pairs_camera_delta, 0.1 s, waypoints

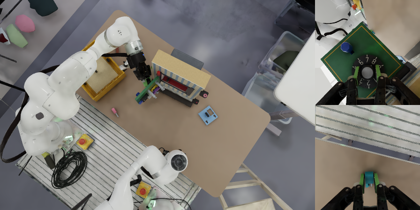R 93 291 1222, 1 14 99, -94 -34 6, 18. L -52 -114 1103, 36 91 19, 42 -34 84, 33. Camera 1267, 0 -14 -99

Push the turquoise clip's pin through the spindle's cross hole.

R: position x=-2 y=-6 z=-42 rotation rx=-0.3 ry=+0.0 rz=-0.3 grip=-18 | L: position x=+0 y=+0 z=+0 rotation rx=+0.0 ry=+0.0 rz=+0.1 grip=-32
